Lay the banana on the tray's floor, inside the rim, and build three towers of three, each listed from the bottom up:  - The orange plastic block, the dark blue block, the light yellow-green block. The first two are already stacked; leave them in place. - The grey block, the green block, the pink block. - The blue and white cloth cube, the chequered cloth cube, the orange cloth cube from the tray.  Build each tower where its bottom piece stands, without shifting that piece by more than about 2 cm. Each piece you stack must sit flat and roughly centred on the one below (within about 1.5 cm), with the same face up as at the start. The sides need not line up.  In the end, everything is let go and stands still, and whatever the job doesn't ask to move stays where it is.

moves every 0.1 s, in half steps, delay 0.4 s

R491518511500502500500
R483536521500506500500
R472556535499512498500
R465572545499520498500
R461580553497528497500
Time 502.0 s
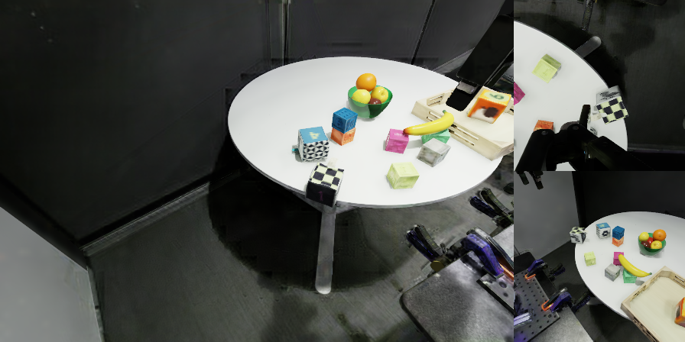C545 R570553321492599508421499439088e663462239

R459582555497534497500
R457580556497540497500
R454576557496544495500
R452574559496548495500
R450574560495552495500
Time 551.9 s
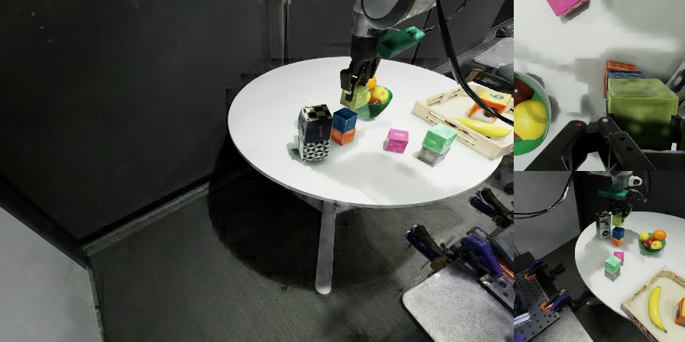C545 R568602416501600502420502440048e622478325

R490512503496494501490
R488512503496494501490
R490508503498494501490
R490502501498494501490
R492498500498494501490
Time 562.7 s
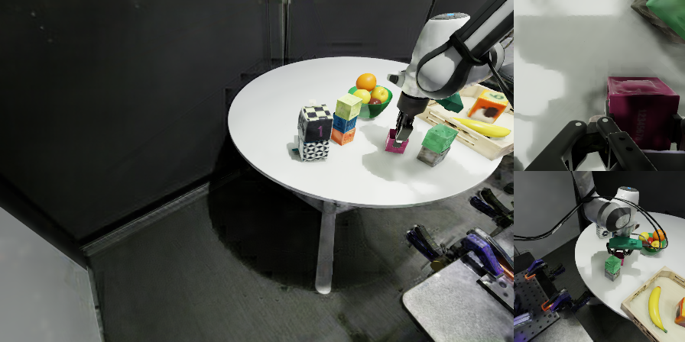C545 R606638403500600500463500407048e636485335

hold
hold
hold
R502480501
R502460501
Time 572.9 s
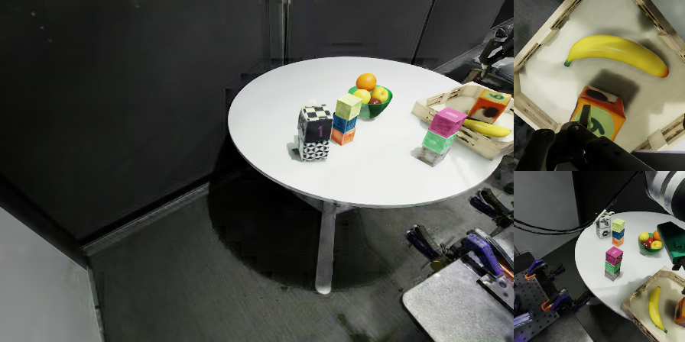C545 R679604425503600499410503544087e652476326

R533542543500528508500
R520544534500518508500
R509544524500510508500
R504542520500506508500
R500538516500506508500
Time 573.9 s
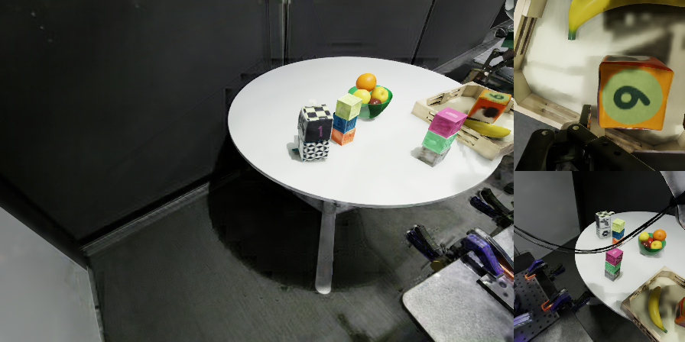C545 R694618436503600498426504568087e657492339

R490522507502504508500
R488520508502504508500
R488516510504504507500
R488510510504504507500
R488506510505504509500
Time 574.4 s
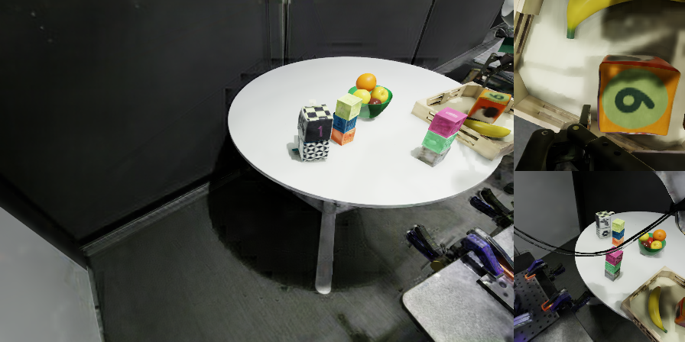C545 R695621436503600497426504567087e657495341

R488502510505504509500
R488502508505504509500
R490502507504504507500
R491502507504502507500
R493502506
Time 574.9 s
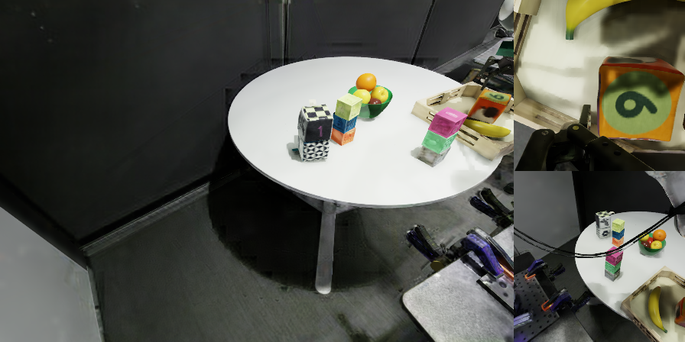C545 R695623436503600497426504568087e657496341

R497502503
hold
hold
hold
hold
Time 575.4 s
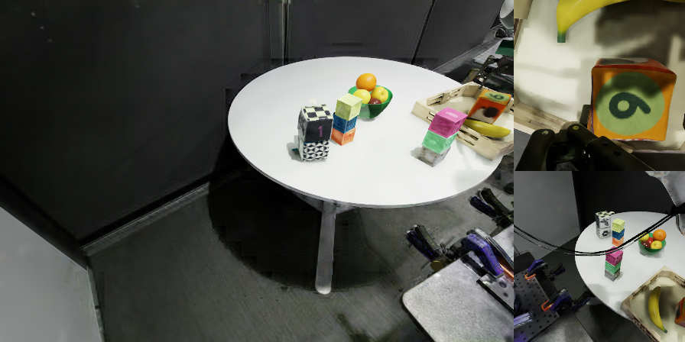C545 R693623437500600499428501569087e658496341

hold
R502504499
R502508499
R502514499499498498500
R504520499
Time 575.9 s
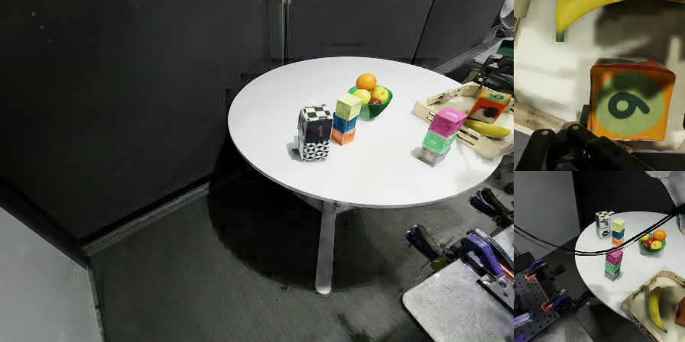C545 R693623438499600499427500569087e658496341

R504526501500496500500
R502530501
R502532501
R503534503
R503528503
R501524504
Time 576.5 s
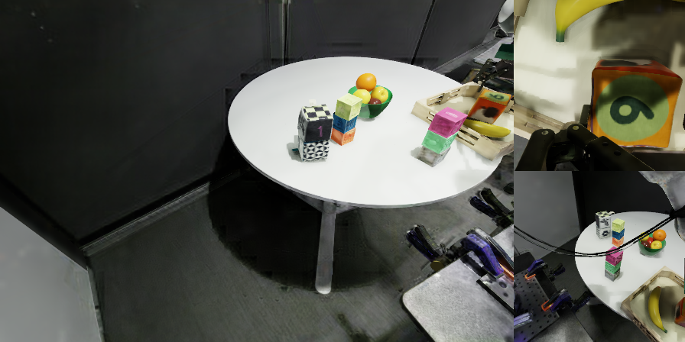C545 R694627437500600499426500568087e659498342

R501514504
R501506504
hold
hold
hold
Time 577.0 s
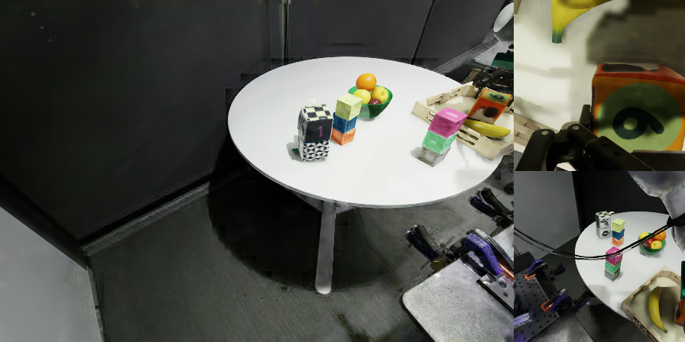C545 R694632437500600499426500567087e659501343

hold
R499500498498500501460
R499502498498500501460
R499500498498500501460
R499500498498500501460
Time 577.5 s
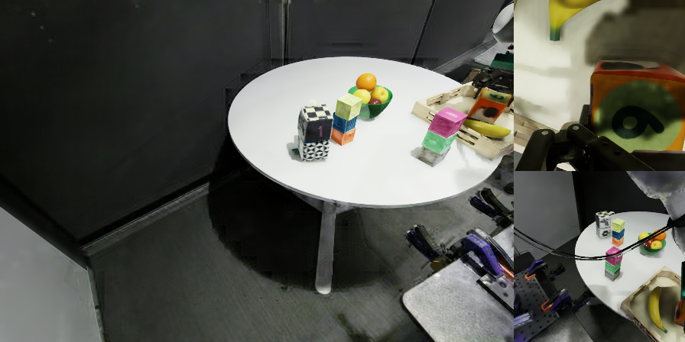C545 R694632438500600499426500567087e659502344

R498504494498500499460
R498502494498500499460
R498502494498500499460
R498502494
R498502494
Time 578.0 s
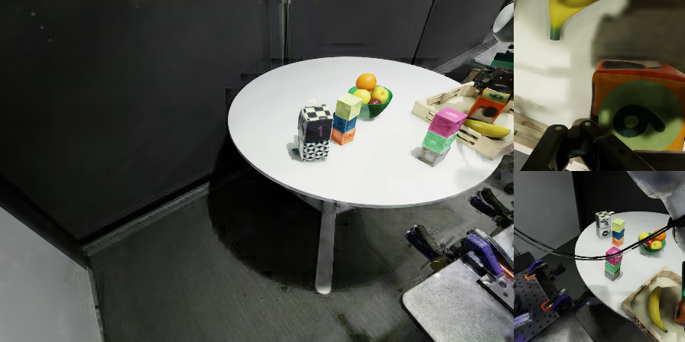C545 R694632438500600500426500567073e659502344

R498502494
R498502494
R496482495
R496460495
R479428491
R464398489
R446388486501498498490
R433390475
R424406465501498498490
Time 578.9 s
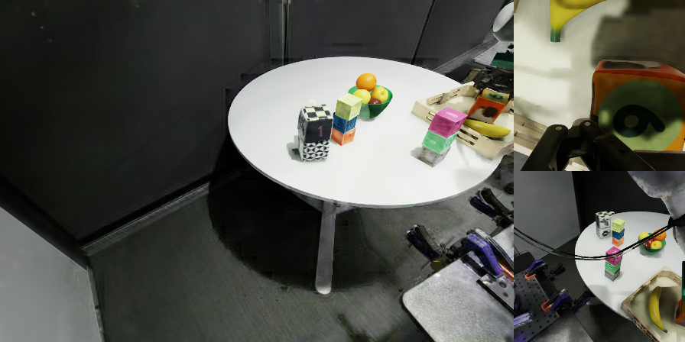C545 R693631438499600498426500567073e658500343

R420422458501496496490
R419436456501494496490
R419442456501494496490
R418446459503492495490
R418448461503492495490
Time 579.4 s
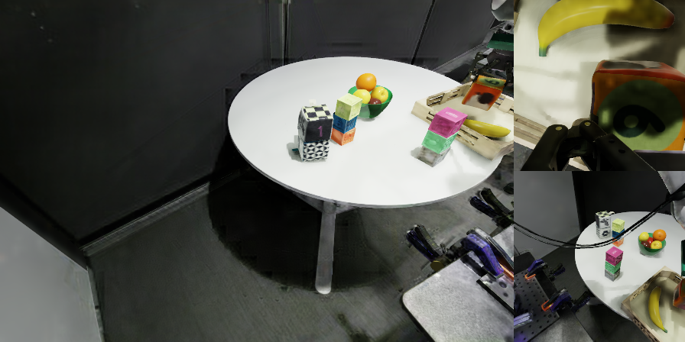C545 R680616438498600498424499565073e653491339

R417450463505490495490
R416452468505488496490
R416452468507488496490
R415452470508486498490
R415452472508486498490
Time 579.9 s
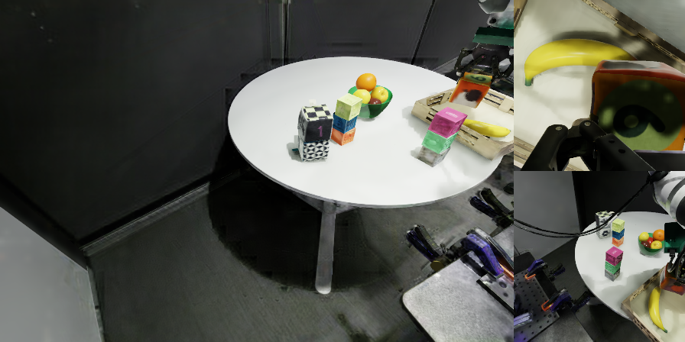C545 R663611432498600496420501559073e646483334

R415452472508484498490
R416452474508484498490
R416454474507484496490
R416454474508484498490
R415454472508482498490
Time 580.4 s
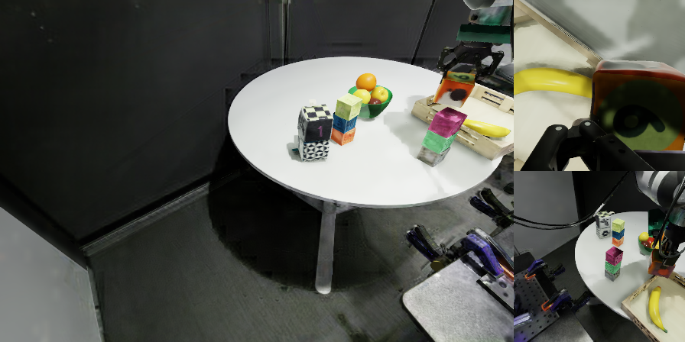C545 R646606428498600495414501551073e641478329

R417454471508482498490
R417454471508482498490
R417454471508482498490
R417454471508480498490
R418454473506480498490
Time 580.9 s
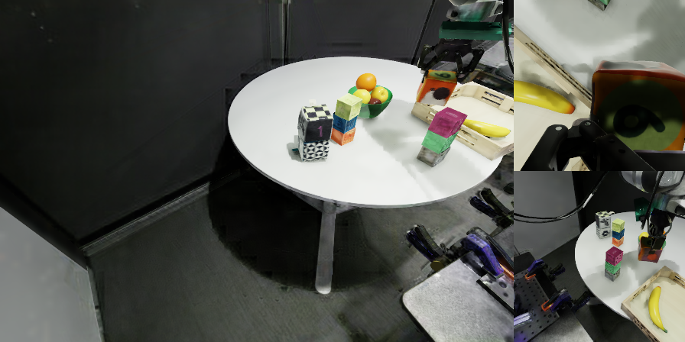C545 R628602424499600496408501540073e636474324

R418454473506480498490
R418454473506480498490
R418454473505480496490
R419454471505482496490
R418454473505482496490
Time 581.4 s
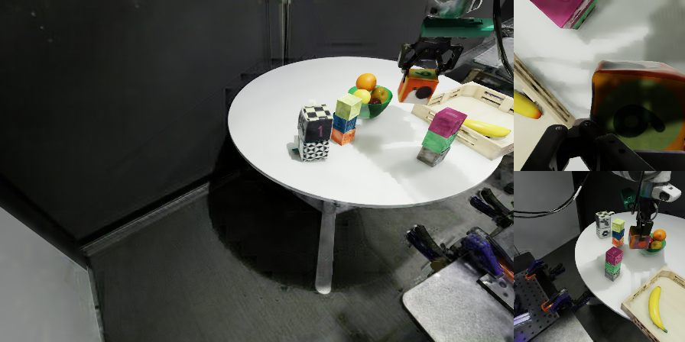C545 R611597420499600497404500527073e632471320

R418452475506482498490
R417452478504482499490
R418452482504484499490
R417452484506484498490
R417454486506484498490
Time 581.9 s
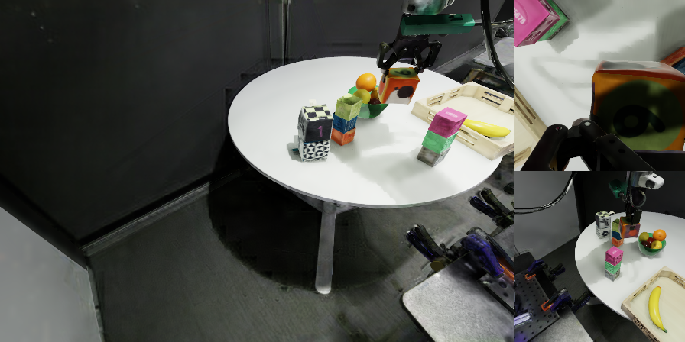C545 R593593415500600497401500514073e628470317

R415454487506486498490
R415454487506488498490
R415454487506488498490
R414458489506488498490
R412460490506490498490
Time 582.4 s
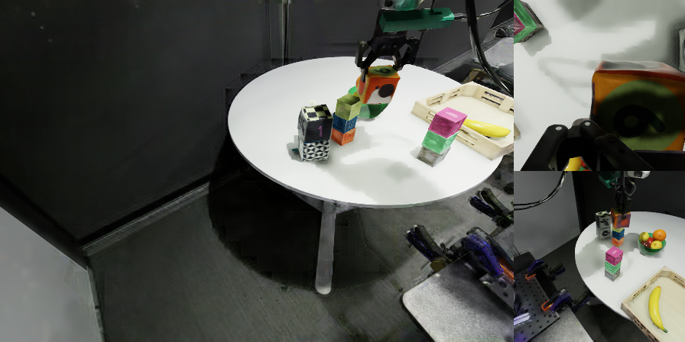C545 R576588410500600497400500502073e624469315

R410464492504492499490
R409470494504492499490
R408480497504494499490
R410488498506496498490
R433492504
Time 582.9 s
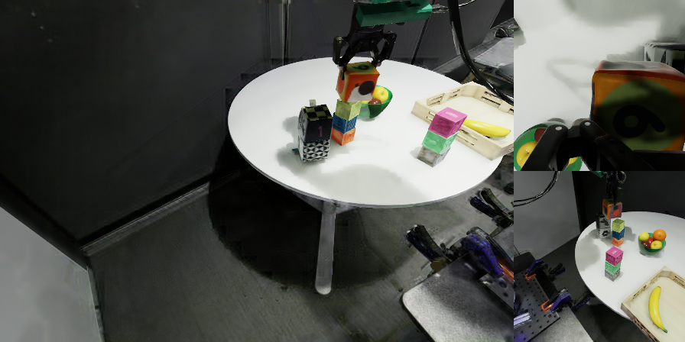C545 R560583405500600497400499493073e620470313

R444504507
R453508509
R459512509
R461510509504500499490
R470504511
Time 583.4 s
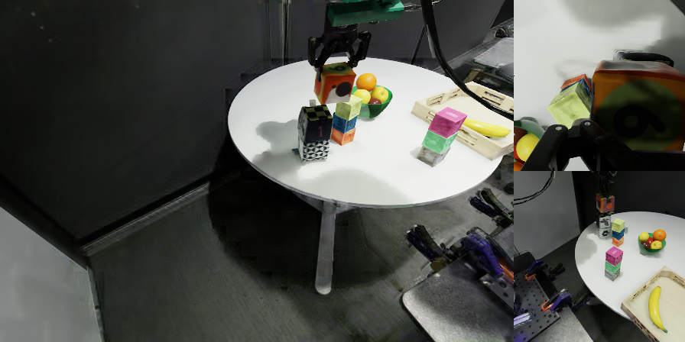C545 R545582401500600497401500489073e615472314

R479504512
R485502515
R489504513506502498490
R489506513506502500490
R487508512506502500490
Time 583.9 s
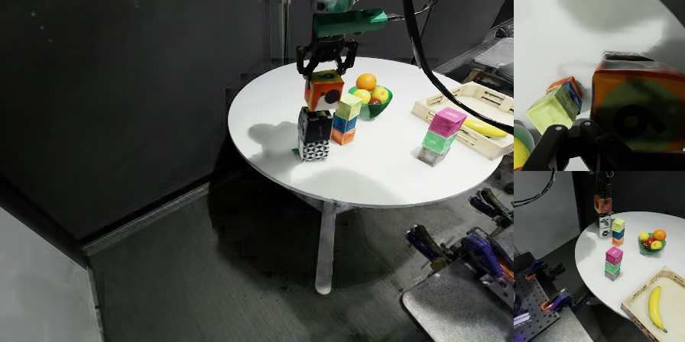C545 R539586400500600497401500488073e612475316

R485508515506502500490
R486502516507502502490
R486496518509502502490
R488492518509502502490
R488488518509502502490
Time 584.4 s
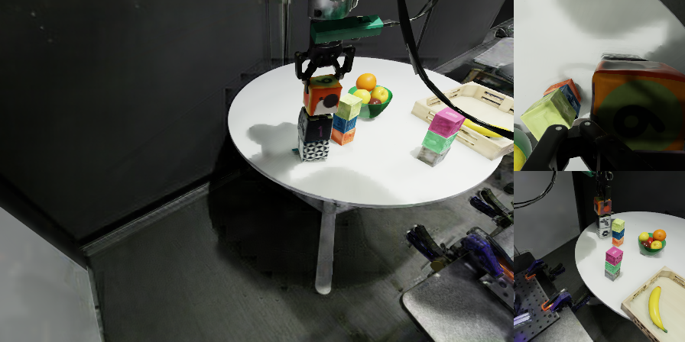C545 R539589400501600495401501488073e611477317

R488488518509502502490
R488488518509502502490
R489492513507502502490
R494494508
R497498503
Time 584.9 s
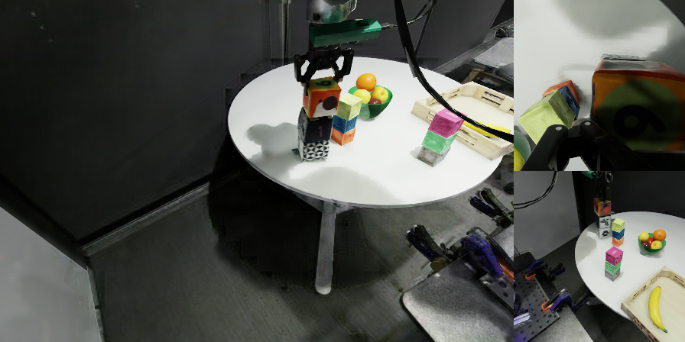C545 R539589400502600496401501488073e610477318

hold
hold
hold
hold
R502508499
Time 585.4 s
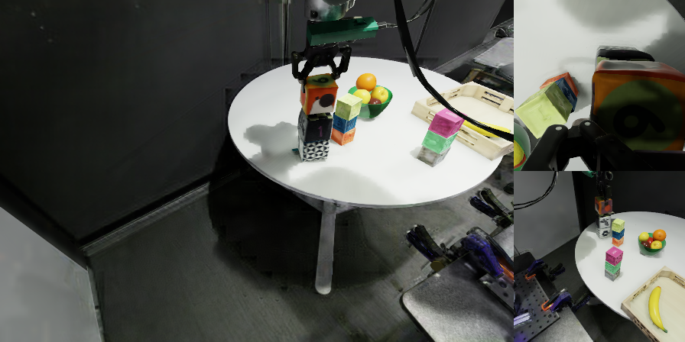C545 R537588402501600499401501489073e610477318

R502516499
R502520499
R502524499
R504520499
R503518497
R503514497
R503510497
R503510497
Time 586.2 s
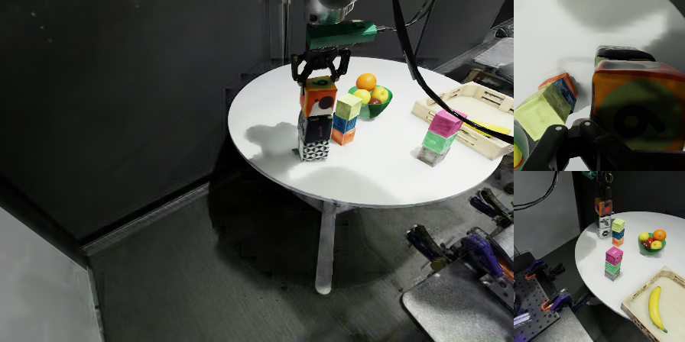C545 R537591402501600499401501489073e610478318

R503508497
R505506496500500500516
R505506496500500500516
R505506496500500500515
R505506496500500500510
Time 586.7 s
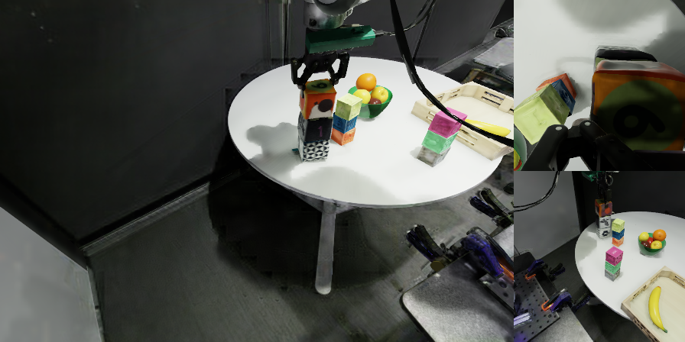C545 R537592402501600499401501489073e609479319

R503502497
R504500499
hold
hold
R502498501
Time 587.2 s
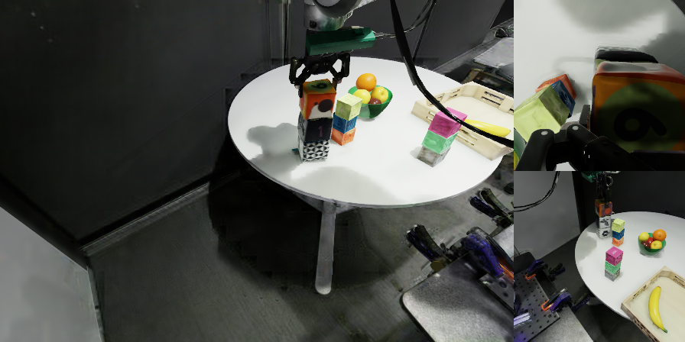C545 R537593402501600499401500489088e610479319

R502498501
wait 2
R502480499
R502460499
R501432498
R503408497
R504398493
R504398493
R502416491
R499434490
